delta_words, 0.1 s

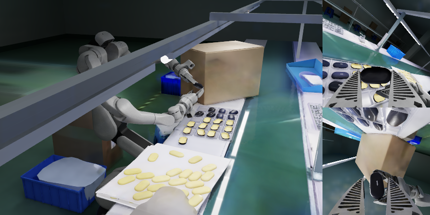R 233 615 1992, 45 -14 88, -83 30 47, 64. L 240 587 2036, 50 27 -82, -61 -57 -56, 84. Camera 803, 0 34 94, 100 0 0

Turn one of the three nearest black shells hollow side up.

R right 0 tipaway 0 open 2 L right 15 down 15 away 29 tipaway 3 ccw 2 tipright 1 close 11
